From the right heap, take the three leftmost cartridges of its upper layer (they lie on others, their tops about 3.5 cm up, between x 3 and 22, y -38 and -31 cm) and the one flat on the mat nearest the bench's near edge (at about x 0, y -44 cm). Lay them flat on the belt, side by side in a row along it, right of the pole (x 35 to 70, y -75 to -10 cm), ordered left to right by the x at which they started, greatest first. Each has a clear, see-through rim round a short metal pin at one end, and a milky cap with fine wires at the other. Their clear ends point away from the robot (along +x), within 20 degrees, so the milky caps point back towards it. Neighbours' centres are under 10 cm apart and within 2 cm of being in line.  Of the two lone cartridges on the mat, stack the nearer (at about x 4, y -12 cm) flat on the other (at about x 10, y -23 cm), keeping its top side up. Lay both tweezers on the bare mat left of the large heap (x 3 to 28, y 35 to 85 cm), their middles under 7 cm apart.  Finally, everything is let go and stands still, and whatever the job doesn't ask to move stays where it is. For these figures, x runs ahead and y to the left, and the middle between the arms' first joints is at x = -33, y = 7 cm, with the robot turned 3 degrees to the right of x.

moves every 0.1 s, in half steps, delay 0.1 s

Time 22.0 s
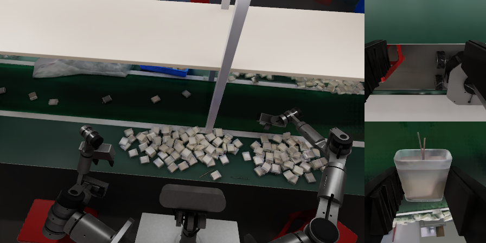C556 R635783445509580559402496521039e651691340 L405772367498600496599501490072e392755333

R519534514505490492500e498534498
R508514501e500512498
hold
hold
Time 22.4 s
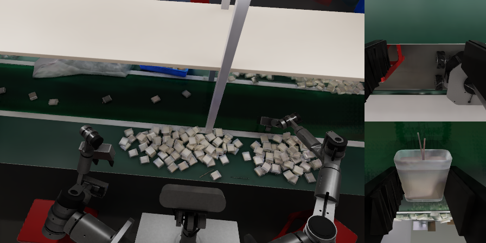C556 R637788447510579561401499516039e651697340 L405772367498600496599501490072e392755333

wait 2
R500502500
R500504500
R500504500
R500504500502500498500
R500506500
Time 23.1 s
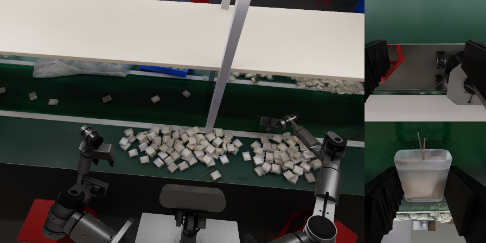C556 R637788447510578562401500517039e650697340 L405772367498600496599501490072e392755333

R498504500
R498504500
R500504500
R500506500
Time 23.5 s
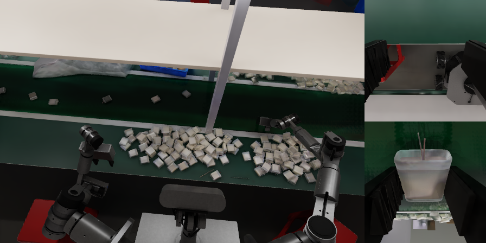C556 R637789447510578562401500516039e650698340 L405772367498600496599501490072e392755333

R500506500
R500506498
R500506500
R500506500
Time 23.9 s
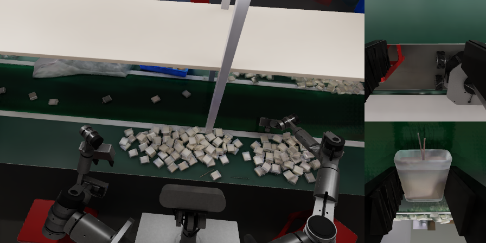C556 R637790447510578562401500516039e650698340 L405772367498600496599501490072e392755333

R500504500
R500504500
R500506500
R500500500
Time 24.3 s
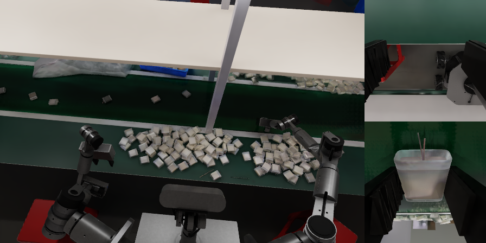C556 R637790447510578562401500516039e649699340 L405772367498600496599501490072e392755333

R500500500
hold
hold
R500500500500500500514
R500500500500500500512
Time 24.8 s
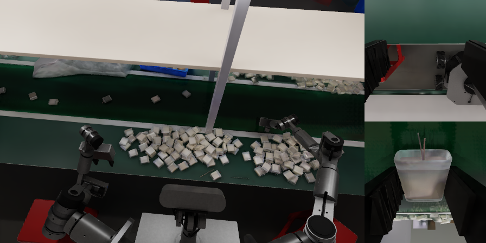C556 R637790447510578562401500516049e649699340 L405772367498600496599501490072e392755333

R500498500
R500494500
R500470500
R500444500
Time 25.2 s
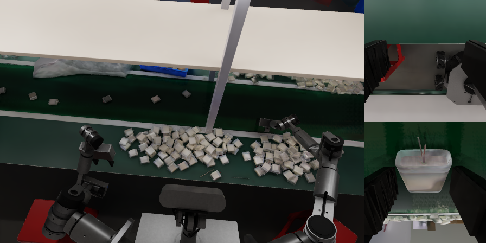C556 R637789446511579561401501516051e651696340 L405772367498600496599501490072e392755333

R490426475495512506500
R481418445489526513500
R472420430489526513500
R469426422489524511500
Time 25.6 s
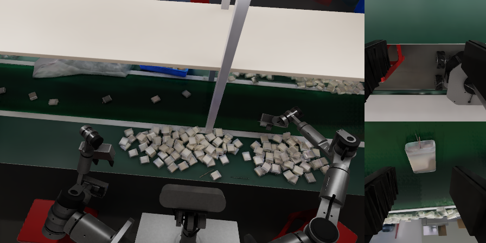C556 R633773435513584553405495532051e655687337 L405772367498600496599501490072e392755333

R482458457501554530500
R496486496512582549500
R500498500514588551500
R500500500514588551500
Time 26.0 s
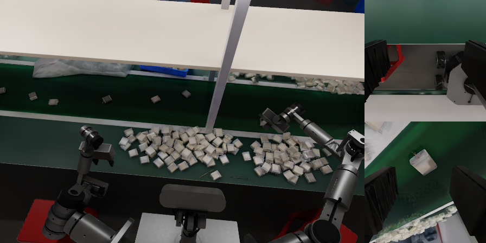C556 R631767431515585550443466575051e658683335 L405772367498600496599501490072e392755333

R500500500514586551500
R502500500512588551500
R502500498506548528500
R500500500502508504500
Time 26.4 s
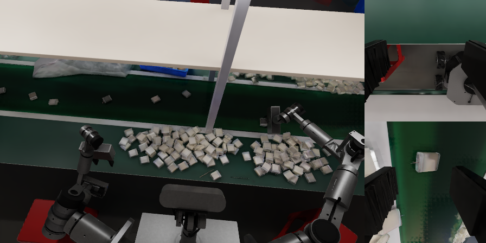C556 R631767430515586549504449586051e658684335 L405772367498600496599501490072e392755333

hold
hold
hold
R500502498498504502500e498502500
R501508492494514504500e493506507
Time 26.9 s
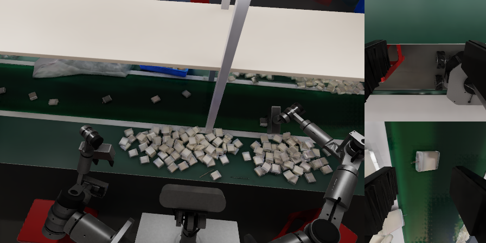C556 R632767430515586549506450586051e657684336 L405772367498600496599501490072e392755333

R502514482489528507500e483512513
R497520470485540511500e475520518
R490526459481550514500e470526521
R487530443475558514500e462530523
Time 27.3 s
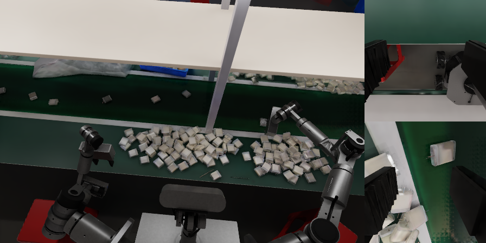C556 R632772423521592533536461585051e653688339 L405772367498600496599501490072e392755333

R478532430471562513500e458534524
R469530414467564511500e456536522
R460526403465564509500e456536520
R455520399462562507500e457538516
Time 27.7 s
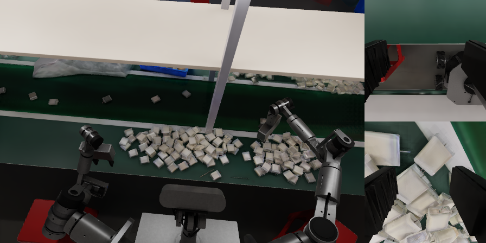C556 R627778404522598497577485562051e644695344 L405772367498600496599501490072e392755333

R451512402462556503500e459536514
R452506408466548501500e463532511
R459500421470538499500e472526506
R471496442476528498500e476520506
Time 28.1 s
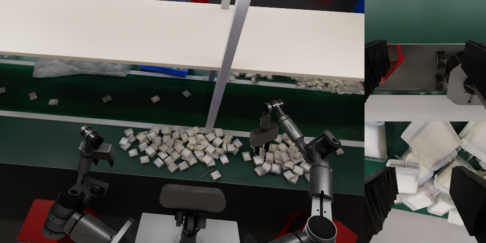C556 R617779383514592464595498530051e637702346 L405772367498600496599501490072e392755333

R481498467486516499500e486512503
R493500491496506500500e494504501
hold
hold
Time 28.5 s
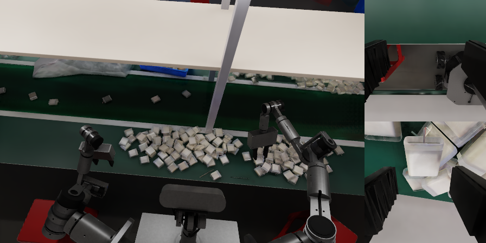C556 R615779379511590458597499524051e634704346 L405772367498600496599501490072e392755333

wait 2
R498512500
R498524500500502500500
R498526500
R498526500
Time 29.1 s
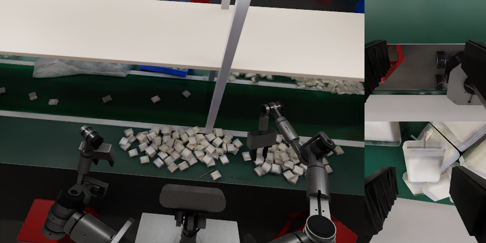C556 R614782379511590458597499522051e633705346 L405772367498600496599501490072e392755333

R498526500
R500526500
R500520500
R500510498498500500495
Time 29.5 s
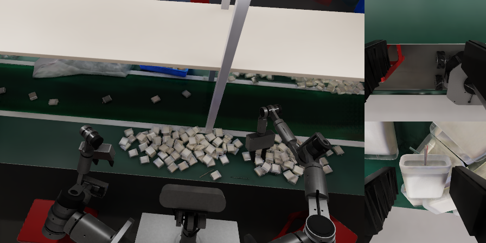C556 R614788380511590458597499522051e632707346 L405772367498600496599501490072e392755333

R500502498498500500495
R500500500500500500491
R500500502500500500495
R500500500500500500491
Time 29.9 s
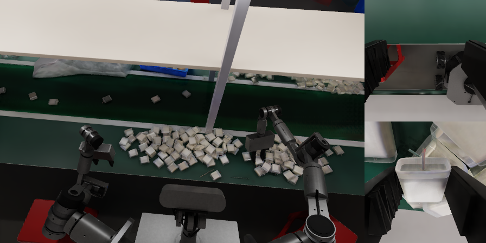C556 R614788379510590457598499522040e631708346 L405772367498600496599501490072e392755333

R500500500500500500495
R500500500500500500491
R500500500500500500495
R500500500500500500495
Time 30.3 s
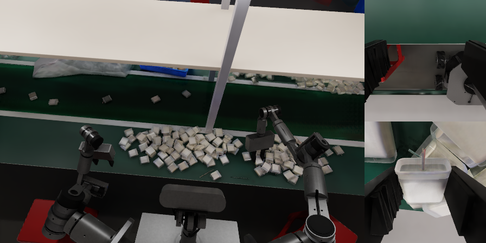C556 R614788379511590457597499522039e631707347 L405772367498600496599501490072e392755333

R500470500500500500495
R500440500500500500505
R498426522510488503500
R495420541519476508500
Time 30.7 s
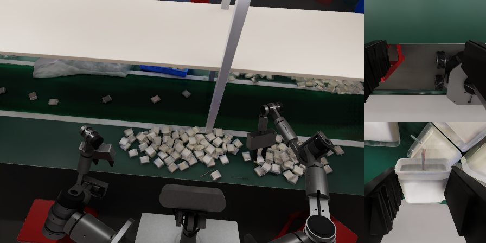C556 R614778381512591460597499526039e634703347 L405772367498600496599501490072e392755333

R496418545519474508500
R496418543517474507500
R496452524504440518500
R499490506492406527500
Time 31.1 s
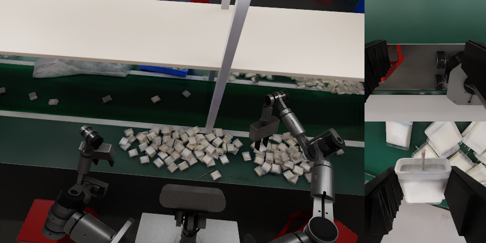C556 R613763389512595473582506557036e636696347 L405772367498600496599501490072e392755333

R502500500490402527505
R500500500488402527505
R500500500488402527500
R500500500488402527500
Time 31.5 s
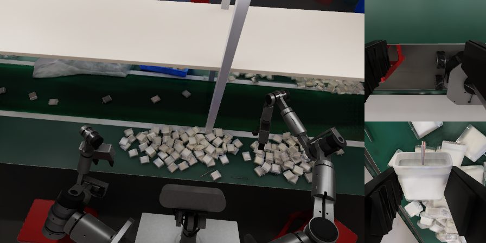C556 R613763389513596473514525596039e637694347 L405772367498600496599501490072e392755333

R500500500488402527500
R500498500490402527500
R500500500495446514500
R502500500498492502500
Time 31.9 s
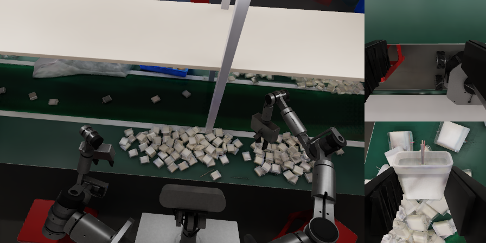C556 R613764389512596474451529582039e637694347 L405772367498600496599501490072e392755333

hold
hold
hold
R499504506502498500500e500500500
R498514524508492501500e500502500
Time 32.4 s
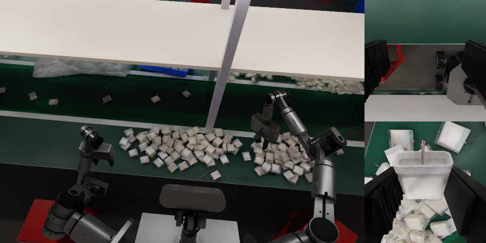C556 R613764390512596474450528582039e637694347 L405772367498600496599501490072e392755333

R496524547516482505500e502506500
R495532565523472506500e502508498
R497536581527466506500e500510500
R496534593530460503500e500510500
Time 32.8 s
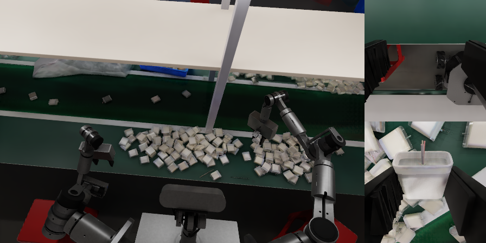C556 R611770405511599494433512573039e636695347 L405772367498600496599501490072e392755333

R495530601534456499500e500512500
R493522605536454497500e500512498
R489514603536452495500e500512498
R488506595535452491500e500512498
